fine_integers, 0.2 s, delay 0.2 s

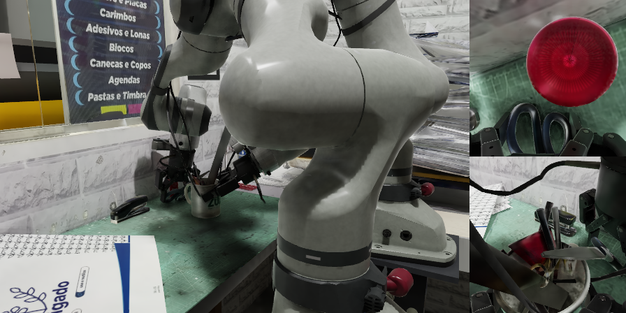R 463 -169 64, 69 54 -48, 61 -79 0, 82. L 597 -199 18, 21 5 -98, -34 -93 -13, 72. Camera -121 631 372, 50 -84 -20, -86 -51 0
46295,-16874,6351,-23132,-7891,-13785,8214,59747,-19934,1754,-29858,5410,-3093,7165

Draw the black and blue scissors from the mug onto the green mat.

46330,-16871,6352,-23126,-7886,-13781,4205,59608,-19736,4685,-29869,5407,-3107,3229
